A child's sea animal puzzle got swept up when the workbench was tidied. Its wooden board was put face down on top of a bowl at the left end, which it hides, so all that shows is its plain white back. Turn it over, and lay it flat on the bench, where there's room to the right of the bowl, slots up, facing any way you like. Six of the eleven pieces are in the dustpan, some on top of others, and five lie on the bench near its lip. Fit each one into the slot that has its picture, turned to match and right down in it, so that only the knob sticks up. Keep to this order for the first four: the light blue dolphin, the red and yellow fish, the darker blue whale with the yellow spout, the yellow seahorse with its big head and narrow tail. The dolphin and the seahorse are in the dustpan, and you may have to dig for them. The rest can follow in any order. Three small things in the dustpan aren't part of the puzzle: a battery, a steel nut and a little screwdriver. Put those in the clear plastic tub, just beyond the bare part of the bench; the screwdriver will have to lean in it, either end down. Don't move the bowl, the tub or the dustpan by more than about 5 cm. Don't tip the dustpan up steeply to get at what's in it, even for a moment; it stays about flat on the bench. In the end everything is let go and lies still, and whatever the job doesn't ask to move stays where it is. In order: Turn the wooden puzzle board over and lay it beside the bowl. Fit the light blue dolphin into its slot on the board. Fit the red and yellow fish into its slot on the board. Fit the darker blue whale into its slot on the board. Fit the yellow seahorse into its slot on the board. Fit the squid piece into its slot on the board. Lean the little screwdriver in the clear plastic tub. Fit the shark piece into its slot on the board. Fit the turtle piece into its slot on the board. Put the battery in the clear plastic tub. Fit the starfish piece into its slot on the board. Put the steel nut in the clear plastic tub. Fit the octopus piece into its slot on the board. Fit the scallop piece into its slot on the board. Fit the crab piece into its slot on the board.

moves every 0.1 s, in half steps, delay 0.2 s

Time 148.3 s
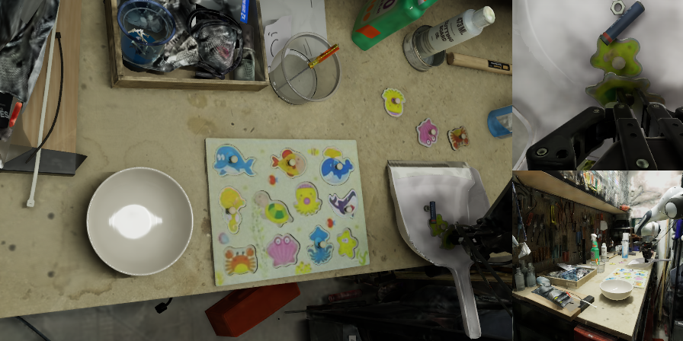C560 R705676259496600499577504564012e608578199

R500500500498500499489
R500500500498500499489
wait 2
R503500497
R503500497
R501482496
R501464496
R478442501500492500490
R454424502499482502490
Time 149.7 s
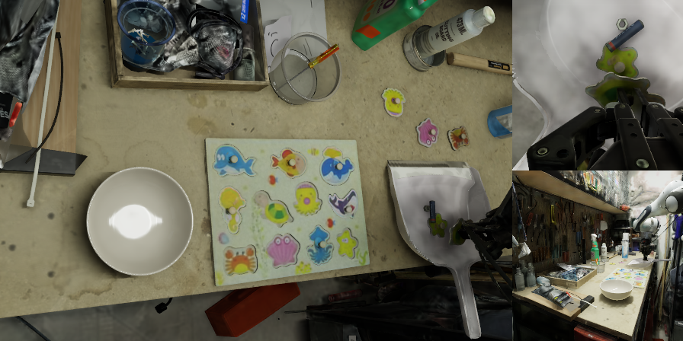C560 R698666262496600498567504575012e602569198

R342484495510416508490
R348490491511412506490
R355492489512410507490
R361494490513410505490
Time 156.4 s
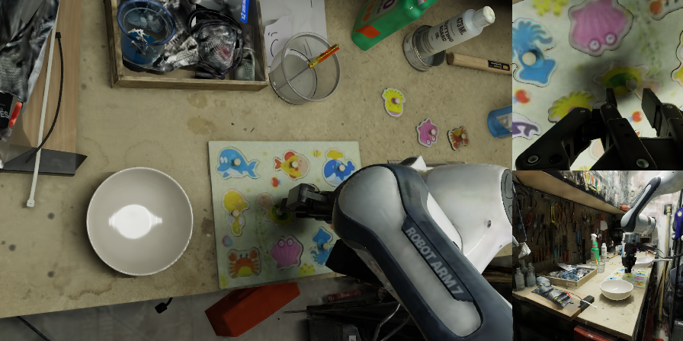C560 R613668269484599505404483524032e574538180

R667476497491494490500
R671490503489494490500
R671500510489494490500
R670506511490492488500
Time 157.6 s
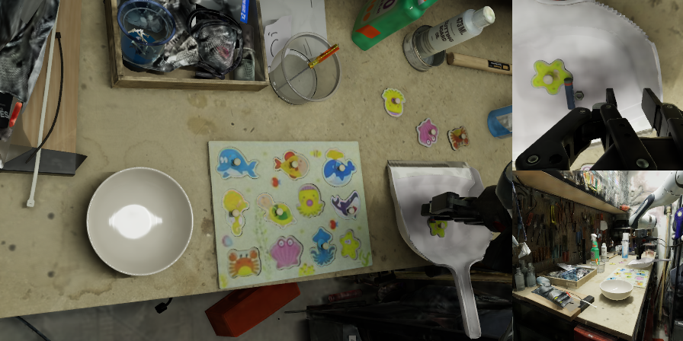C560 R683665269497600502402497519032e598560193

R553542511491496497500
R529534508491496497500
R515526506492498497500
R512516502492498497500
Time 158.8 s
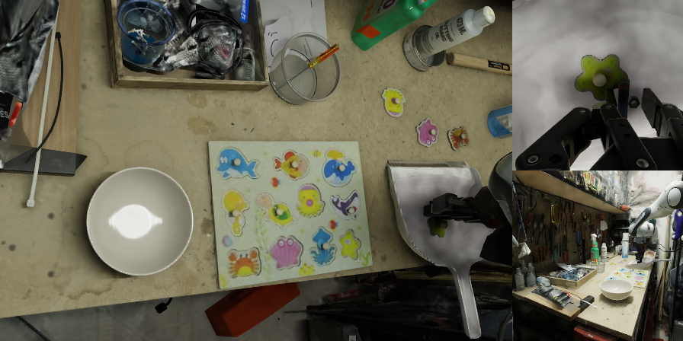C560 R691677271498600499402498518032e605572198

R511498504
R510496502
R510496502
R508496501
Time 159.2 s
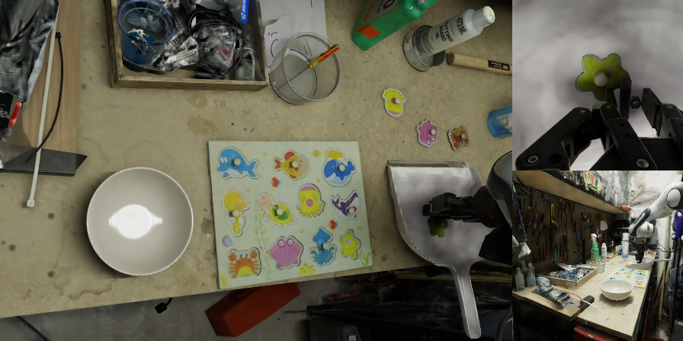C560 R692677271498600499402498517032e605572198

R508498501
R504498499
hold
hold
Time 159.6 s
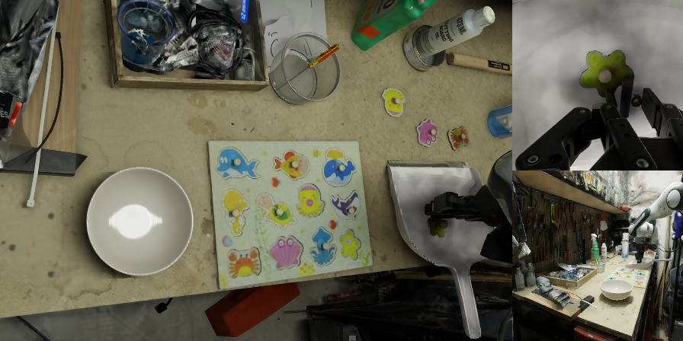C560 R693677271499600499401500516032e606573198

hold
hold
hold
hold
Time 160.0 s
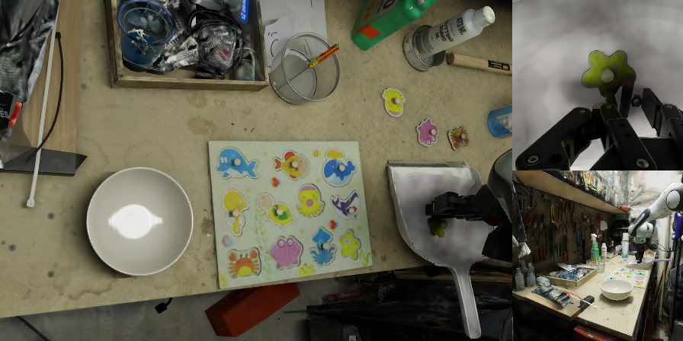C560 R693677271499600498401500516032e606573199

R498500499500502500468
R498500499500502500468
R498500499500502500471
R497502497500500500480
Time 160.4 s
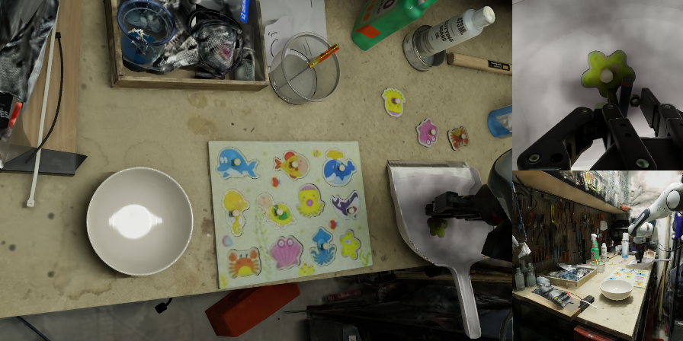C560 R693677271499600498401500517020e606573199

R497502497500500500490
R497502497500500500490
R497502497500500500490
R497502497
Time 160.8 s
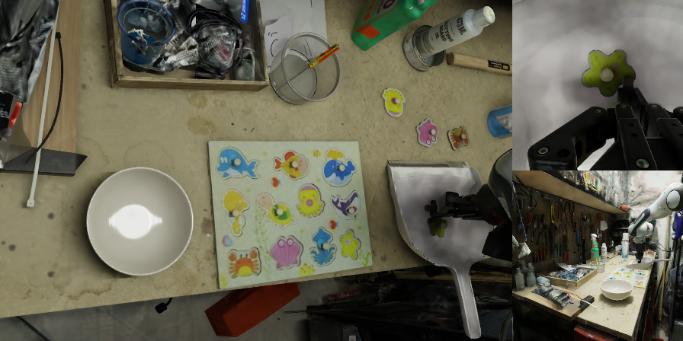C560 R693677271499600498402500517010e606573198

R497502497
R497502497
R497502497
R497502497
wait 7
R496486505
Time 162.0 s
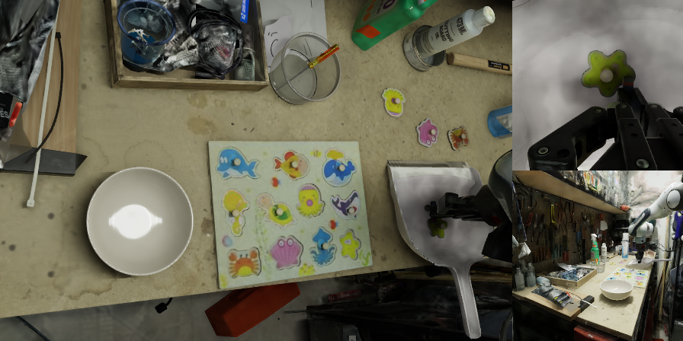C560 R693677271499600498402500518010e605573198

R493470506
R471456521500502500490
R448440536501504498490
R413430558501512498490
R386426573501520498490
R370430580501528498490
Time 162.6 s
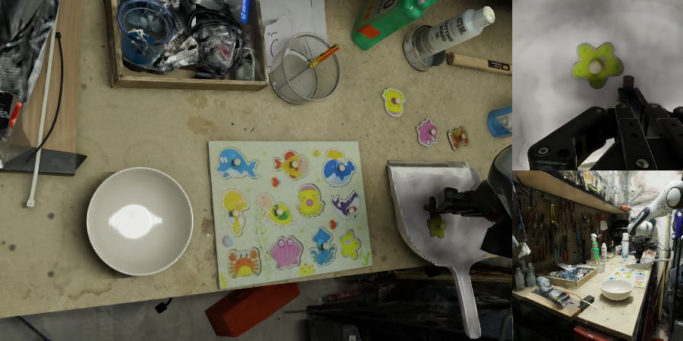C560 R687673275499600499402500520010e602570199

R367436579501532498490
R370442576503536499490
R375446573503540497490
R379450575503542497490
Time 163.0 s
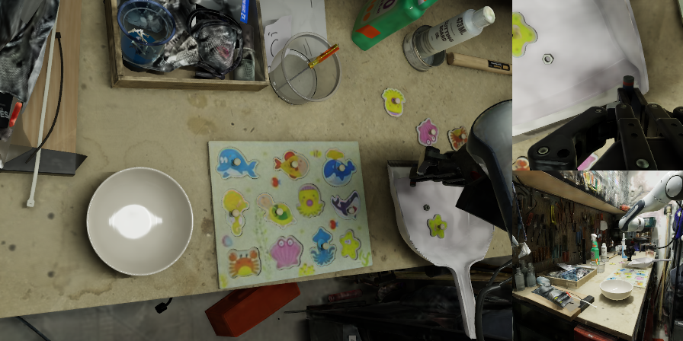C560 R666666289499600500406499534010e593564201

R382452578504542495490
R382456583504542495490
R384458585504542495490
R384462585506542496490
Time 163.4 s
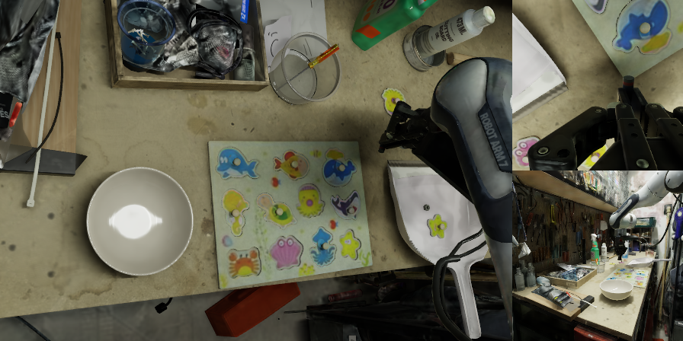C560 R645661302499600501415498553010e583561203

R384462590506540496490
R387470593506536496490
R390476596506532496490
R421504582504524495490
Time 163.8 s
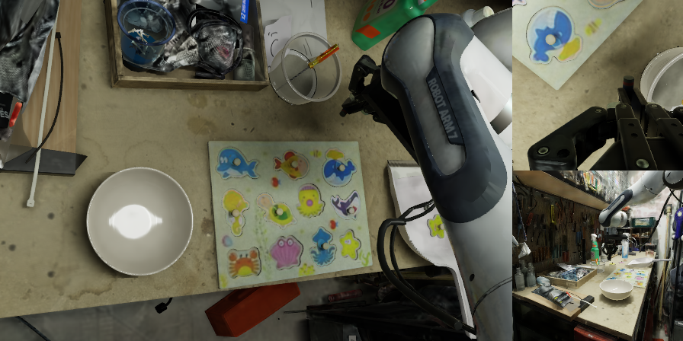C560 R623659313499600503427497569010e575560206

R449532569501518496490
R486548550501512496490
R509552539502508494490
R517550534504504495490
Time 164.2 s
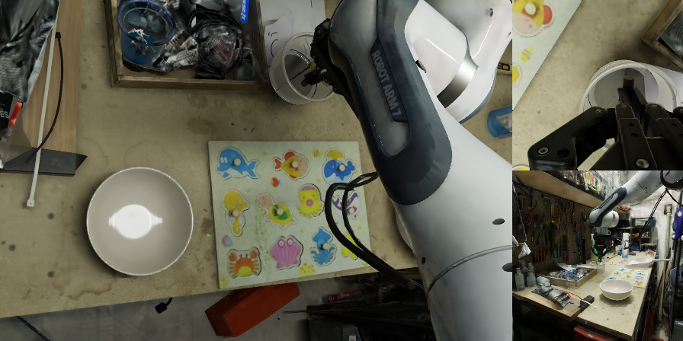C560 R609662320500600503435497576010e570563209

R516544531
R512534530
R511528529
R509520529
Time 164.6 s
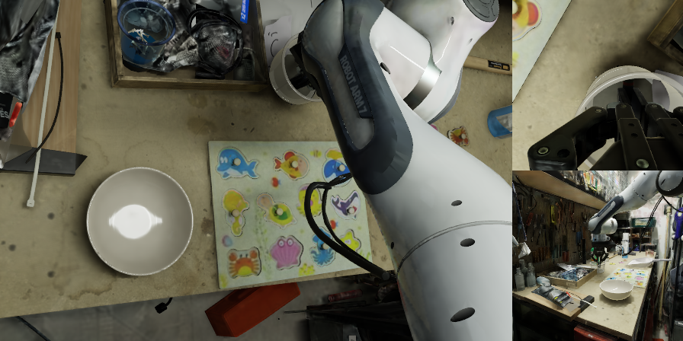C560 R611671321501600503436499576010e570567212

R507514528
R507512528
R507512526
R506512525
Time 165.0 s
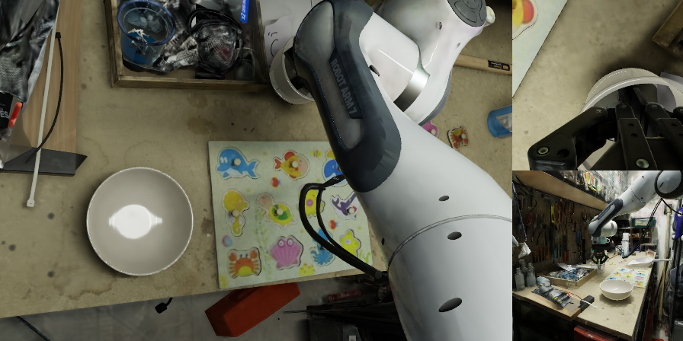C560 R611673321502600503435499576010e570568212

R506512525
R506512525
R506512525
R506512525
R506512525
R506512525504502501514
R506512525504502501510
R506512525504502501510
R506510525
R506504525
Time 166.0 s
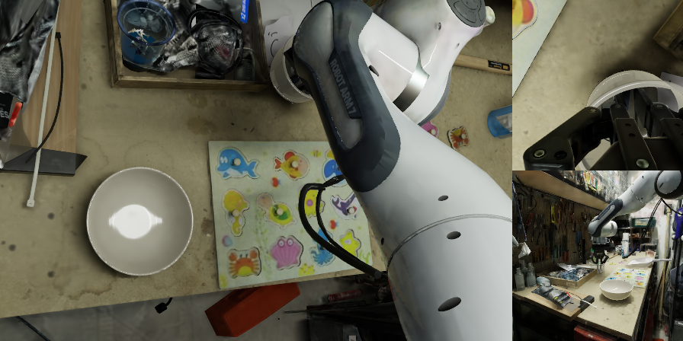C560 R611674321502600503436499576019e570568212

R503506520
R502506518
R502506518
R502506518
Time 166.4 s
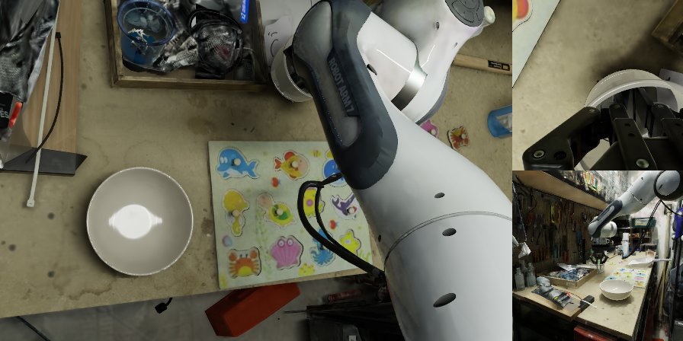C560 R611674322502600504436498577019e571569213

R502504518
R501506515
R501500515
R501496515
R501478515
R501462515
R502438513
R500418511
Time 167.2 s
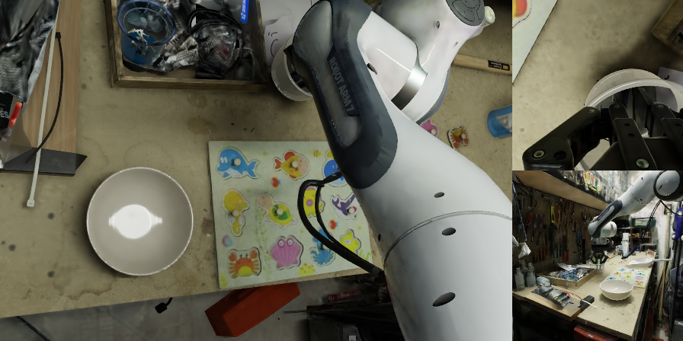C560 R612673323502600504436498577019e571569213

R511402500
R519392488
R559404462
R593420438497502503500
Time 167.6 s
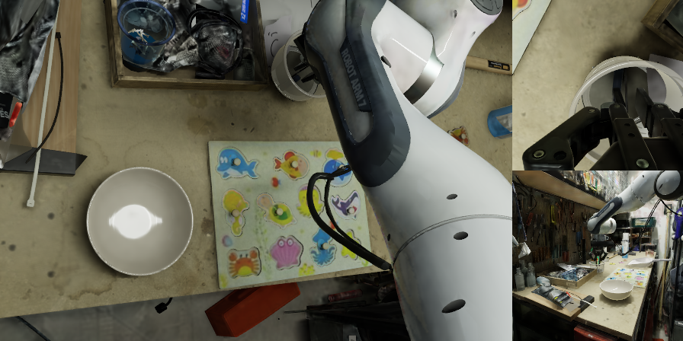C560 R613665325503600505436497577019e572568212

R621444419497502503500
R633462406496502505500
R630476401496504505500
R623480402495504507500
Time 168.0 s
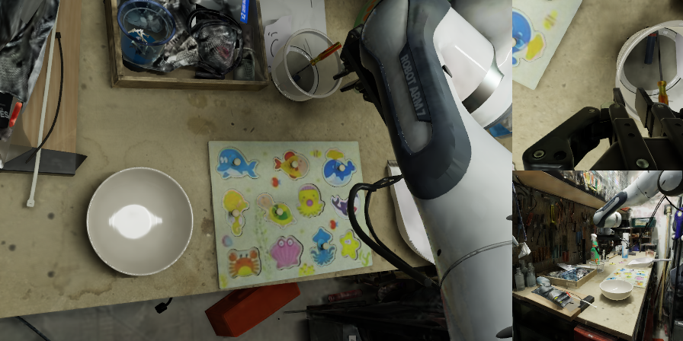C560 R631658317504600505440498580019e576564209

R617480409497504508500
R613480412497504508500
R615482414497504508500
R618484416497502508500
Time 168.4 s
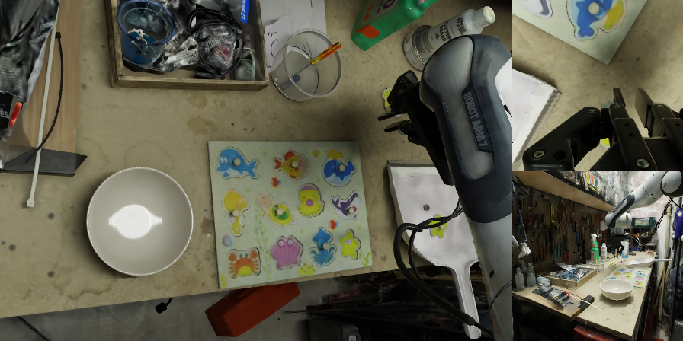C560 R653660303504600502444500583019e584564205

R621490421498502506500
R626492425500502506500
R624494435500502506500
R624494441501502504500
